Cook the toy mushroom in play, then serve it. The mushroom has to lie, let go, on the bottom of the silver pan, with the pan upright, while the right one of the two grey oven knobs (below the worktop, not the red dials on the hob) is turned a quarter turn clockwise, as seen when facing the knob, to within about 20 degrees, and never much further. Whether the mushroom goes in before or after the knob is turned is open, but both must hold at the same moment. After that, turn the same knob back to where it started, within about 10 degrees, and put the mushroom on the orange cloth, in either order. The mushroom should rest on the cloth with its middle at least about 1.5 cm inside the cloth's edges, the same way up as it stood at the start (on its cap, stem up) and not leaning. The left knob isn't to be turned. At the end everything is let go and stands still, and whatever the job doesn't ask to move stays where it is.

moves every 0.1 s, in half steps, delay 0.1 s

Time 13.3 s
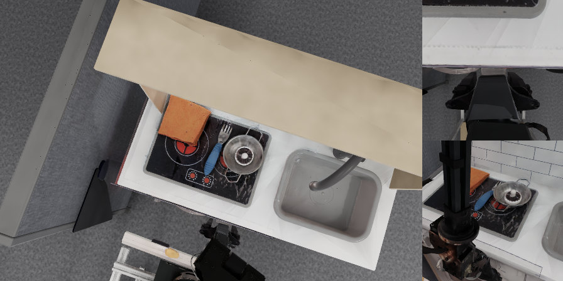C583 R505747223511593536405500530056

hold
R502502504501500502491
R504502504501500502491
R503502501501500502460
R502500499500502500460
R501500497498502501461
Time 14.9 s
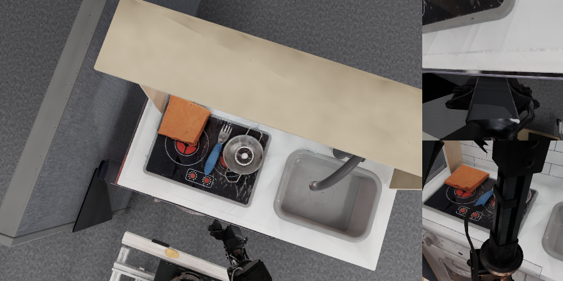C583 R505746225472582549415455527041

R496500500513502538490
R496500500512502541490
R496498500512500541490
R493498499512500541490
R494498501511500539490
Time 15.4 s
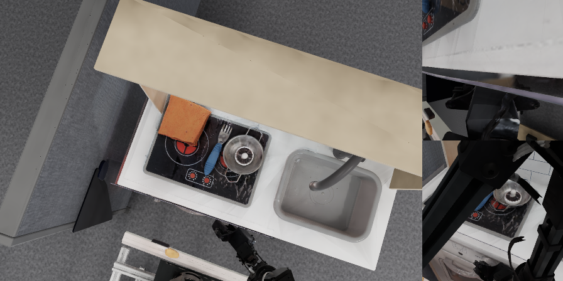C583 R504746225447563557435427520041

R493498499509500540490
R493498499510498542490
R493498499510496542490
R491496500510496542490
R493496499510496542490
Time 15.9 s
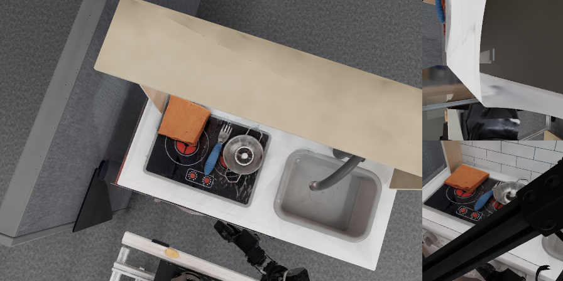C583 R504745225431539561460409512041

R493496499510496542490
R493496499510494542490
R493496499511494544490
R493496499513494543490
R493496499506496526490
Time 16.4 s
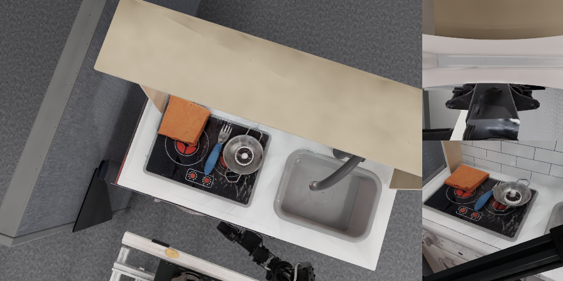C583 R504744225421507561493400502041

R493498499501496511490
R494496501
R496496500
R496496500
R496496500
R496498500
R496498500
R496498500
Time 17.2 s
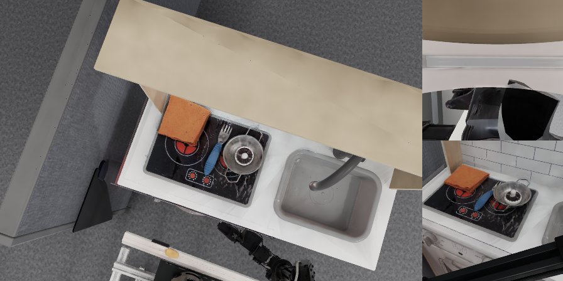C583 R504744225420500560500400499041

R496498500
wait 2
R501500502495500485490
R503500505491504469490
R499500503487504460490
R500502500487506460490
R500502500489506461490
R500500500489506461490
